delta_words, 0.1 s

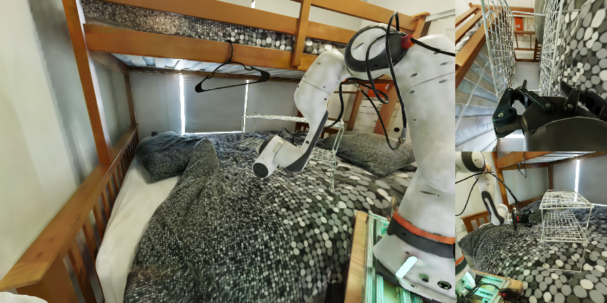R 310 314 913, 50 3 87, -1 100 -3, 87. Camera 509, 1 35 94, 100 -3 0

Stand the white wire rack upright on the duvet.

R right 28 down 31 away 52 tipnear 1 ccw 1 tipleft 1 open 1
